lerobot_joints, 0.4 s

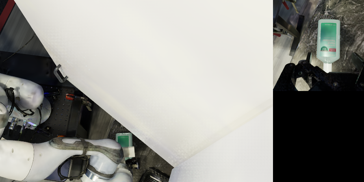R joints 83 -31 -111 -127 -11 123 57, 445 -176 108, -7 42 -90, 98 21 3, 87. Camera 519 -290 1517, -4 28 -96, 99 13 0
{"j1.pos": 83.0, "j2.pos": -31.2, "j3.pos": -111.2, "j4.pos": -126.8, "j5.pos": -11.0, "j6.pos": 122.7, "j7.pos": 56.7, "grip.pos": 100}

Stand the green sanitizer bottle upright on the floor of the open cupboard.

{"j1.pos": 87.3, "j2.pos": -33.0, "j3.pos": -115.2, "j4.pos": -128.3, "j5.pos": -12.8, "j6.pos": 126.7, "j7.pos": 61.1, "grip.pos": 100}
